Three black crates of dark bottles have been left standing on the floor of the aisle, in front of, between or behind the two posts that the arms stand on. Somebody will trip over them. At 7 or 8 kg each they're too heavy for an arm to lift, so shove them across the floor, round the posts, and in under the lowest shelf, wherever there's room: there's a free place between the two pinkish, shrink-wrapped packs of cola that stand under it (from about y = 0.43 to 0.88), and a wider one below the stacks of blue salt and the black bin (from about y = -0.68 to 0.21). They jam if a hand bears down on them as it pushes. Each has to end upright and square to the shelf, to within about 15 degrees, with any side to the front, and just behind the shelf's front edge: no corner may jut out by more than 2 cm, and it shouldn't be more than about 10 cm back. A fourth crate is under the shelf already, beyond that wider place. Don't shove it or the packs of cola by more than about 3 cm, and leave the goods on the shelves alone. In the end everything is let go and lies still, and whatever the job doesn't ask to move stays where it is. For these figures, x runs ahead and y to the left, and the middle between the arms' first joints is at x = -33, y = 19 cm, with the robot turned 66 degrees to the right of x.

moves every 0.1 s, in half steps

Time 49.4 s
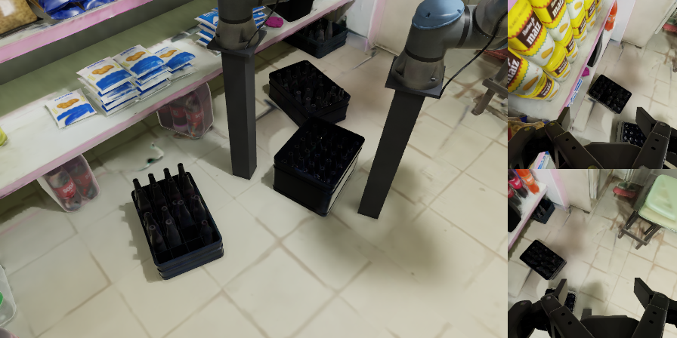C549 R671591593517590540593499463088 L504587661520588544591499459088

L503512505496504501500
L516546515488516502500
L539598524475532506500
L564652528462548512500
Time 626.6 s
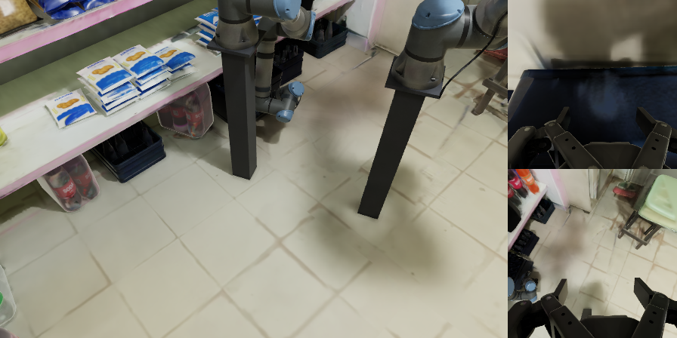C549 R671591593517590540593499463088 L504847668451571550429500430088

L491488517
L490490515
L490488515
L489488519
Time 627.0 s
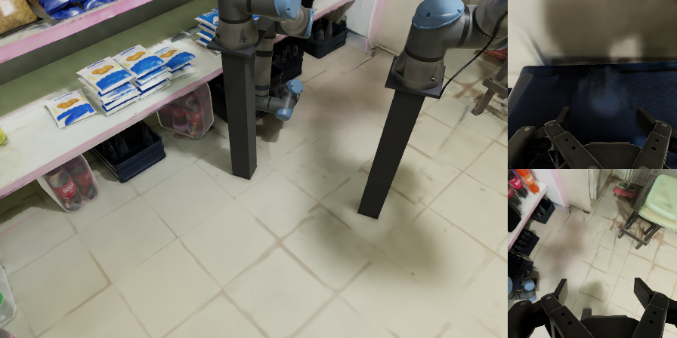C549 R671591593517590540593499463088 L502846669451572550428500430088

L486484522
L486482524504496503500
L500500500500500500500
L500500500
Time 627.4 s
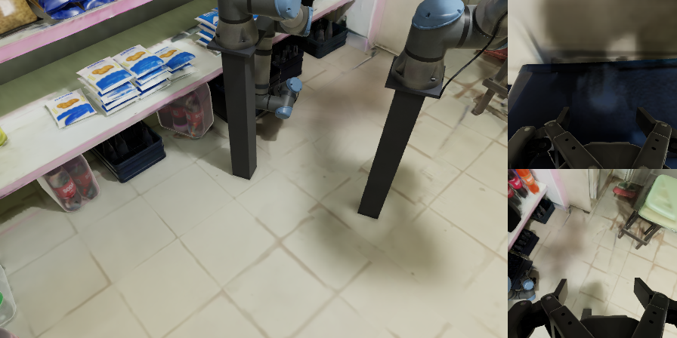C549 R671591593517590540593499463088 L501844670450571549429499430088

L513510484
L508508489
L505504493
hold
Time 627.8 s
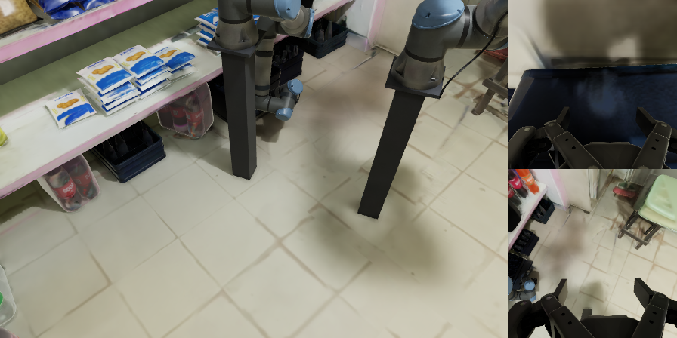C549 R671591593517590540593499463088 L503846668451572550429499430088

L495496503
L492492511504498501500
L489490517
L491488517
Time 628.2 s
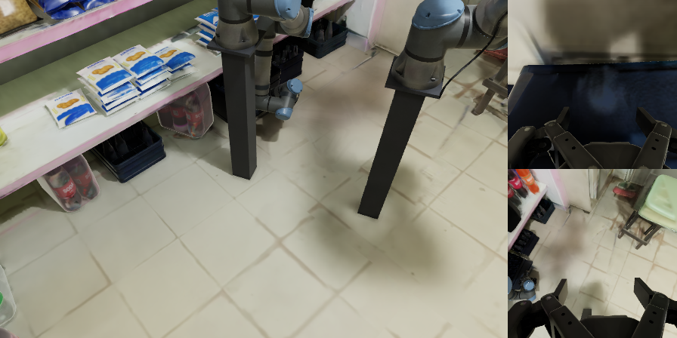C549 R671591593517590540593499463088 L501844670450571550429500429088

L490490515
L492488515
L489488519
L500500500500500500500
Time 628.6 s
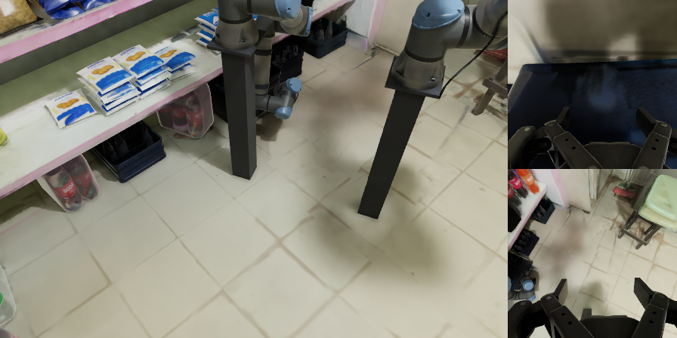C549 R671591593517590540593499463088 L500844670450571550429499430088

L500500500
L512508486
L509504493
L505504495
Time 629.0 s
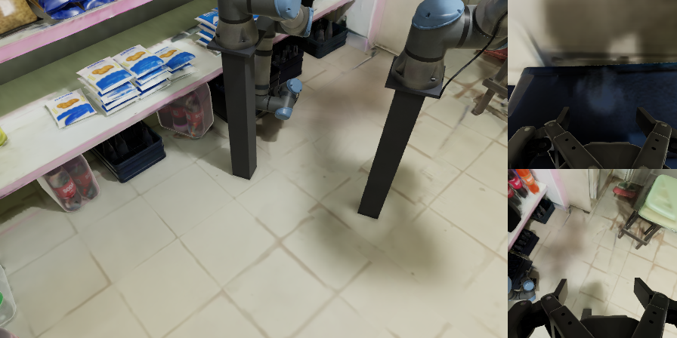C549 R671591593517590540593499463088 L501844669450571550429500430088

L504512501
L506522503
L508526501
L499512504
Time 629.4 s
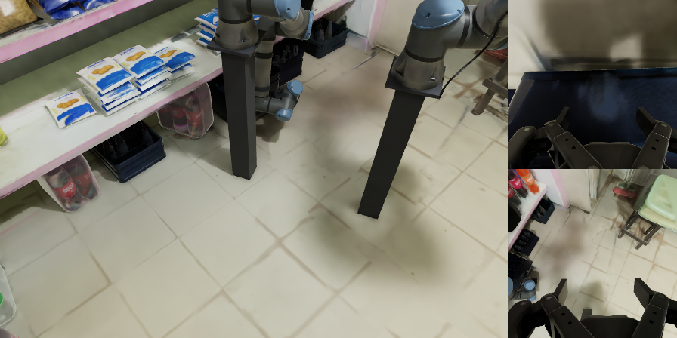C549 R671591593517590540593499463088 L502847670450571550429500430088

L495498509502500500500
L488492512
L492490515
L490490515
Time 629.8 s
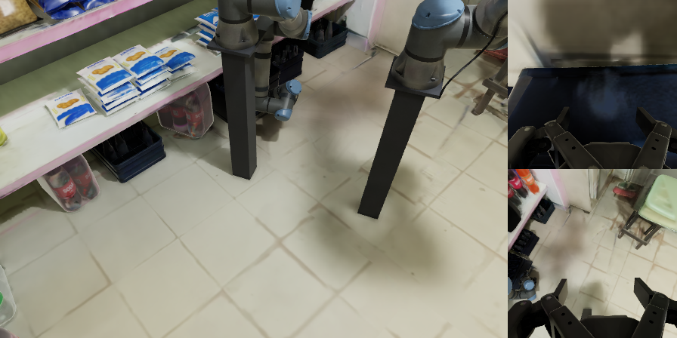C549 R671591593517590540593499463088 L501847671450571550429500430088

L491488517
L489488517
L487486520502498500500
L500500500500500500500
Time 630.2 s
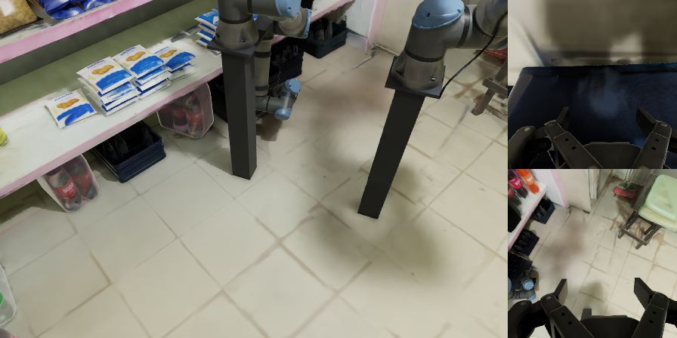C549 R671591593517590540593499463088 L500846672450571550429500430088

L500500500
L512508488
L507506493
L505504493
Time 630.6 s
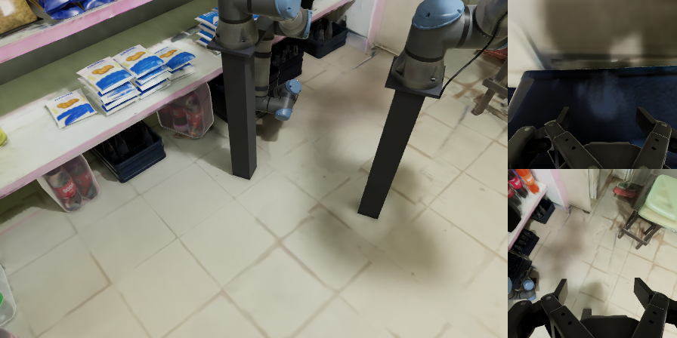C549 R671591593517590540593499463088 L501847671451571550429499430088

L497498506502498500500
L492494511
L490490515
L490488515
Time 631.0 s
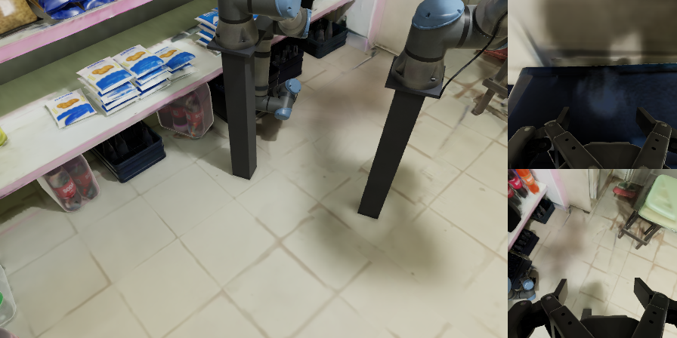C549 R671591593517590540593499463088 L500846672450571550429500429088

L491488517
L491488517
L489488519
L486484522
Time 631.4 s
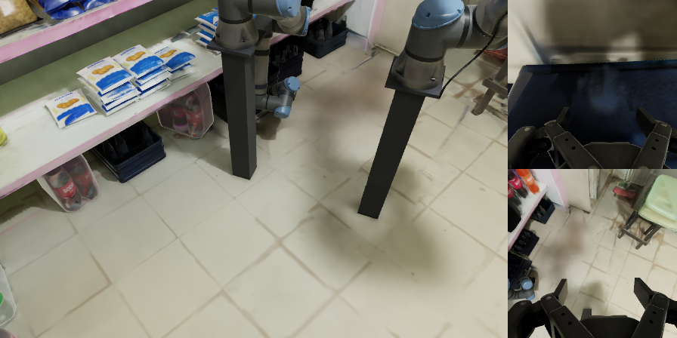C549 R671591593517590540593499463088 L499845672450571550429499430088

L500500500500500500500
L500500500
L517508484
L507506491
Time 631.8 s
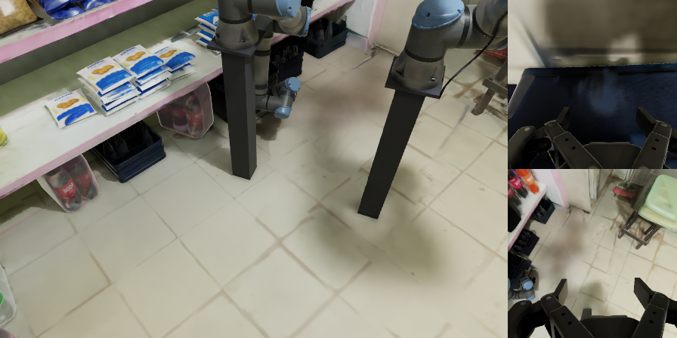C549 R671591593517590540593499463088 L500845671450571550429499430088

L505504495
L497498506502500500500
L492494511504500501500
L490490513
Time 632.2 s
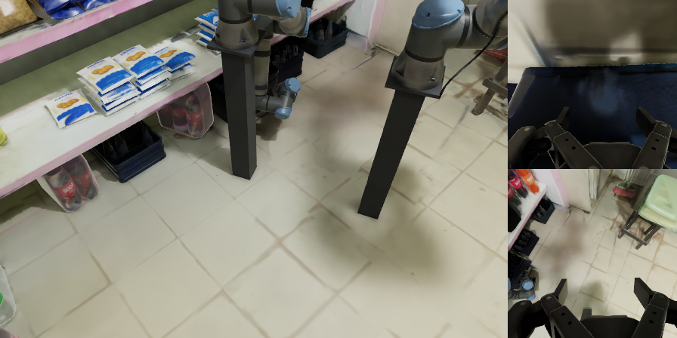C549 R671591593517590540593499463088 L499845672450571551429500430088

L490490513
L490490513
L491488517
L490488515500498500500
